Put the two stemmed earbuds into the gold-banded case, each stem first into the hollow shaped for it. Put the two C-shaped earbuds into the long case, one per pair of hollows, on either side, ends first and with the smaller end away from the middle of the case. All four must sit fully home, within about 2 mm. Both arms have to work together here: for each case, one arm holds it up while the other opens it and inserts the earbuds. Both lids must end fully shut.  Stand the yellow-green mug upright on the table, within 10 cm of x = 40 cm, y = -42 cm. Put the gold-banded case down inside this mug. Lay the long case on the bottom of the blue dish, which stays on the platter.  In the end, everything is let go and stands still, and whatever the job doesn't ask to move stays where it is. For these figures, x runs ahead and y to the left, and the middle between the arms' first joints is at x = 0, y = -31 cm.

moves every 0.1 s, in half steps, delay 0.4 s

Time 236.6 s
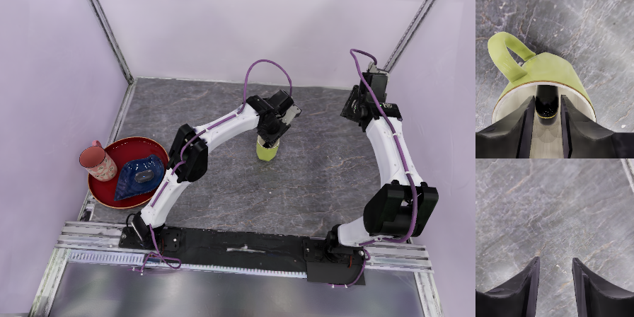C560 R596674396529563572591504460030 L532710388534590528564500423022

hold
L500496502
L502496500
L502494500
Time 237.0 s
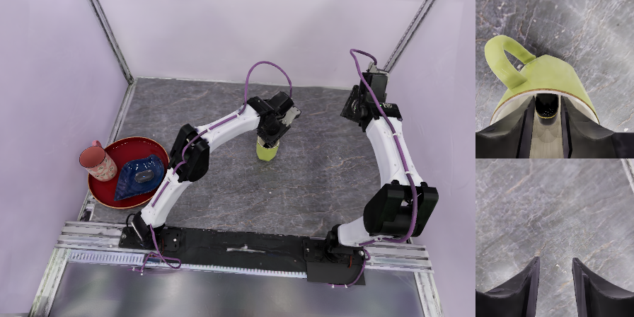C560 R596674395529564572591504460030 L532712389533590527564500423022

L502496500
L502496500
L502496500
L502496500
L502496500
L502496500
L502496500
L500496500
L502496500
L502496500
L502496500
L500496500
L500496500
L500496500500500500514
L500496500500500500507
L500496500500500500506
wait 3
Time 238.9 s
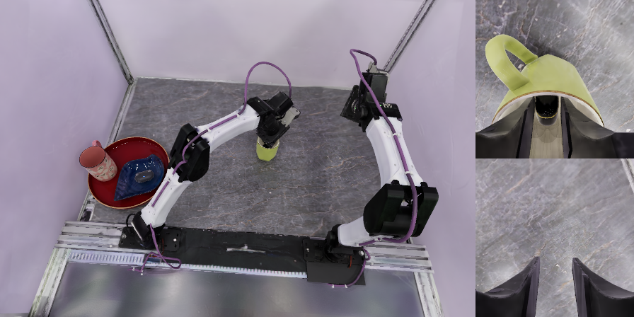C560 R596674395529564572591504460030 L532712389533590527564500423026

hold
L497474497500500498500
L495448495503500495500
L495408495506500490500
L492376493510500488500
L492348492513500483500
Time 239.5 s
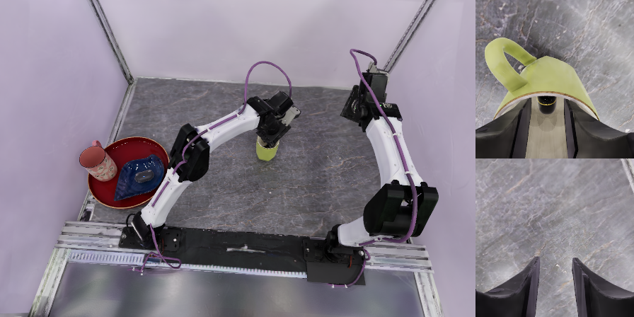C560 R596674395529564572591504460030 L532712389533590527564500423029

L490334490516500480500
L487376488511500485500
L487426488507500492500
L490470490
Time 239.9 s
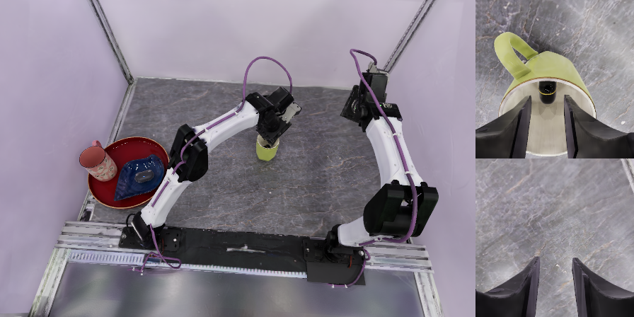C560 R596674395529564572591504460030 L532705389535589529564500423029

L492494492
L492492493
L495490497
L497490497
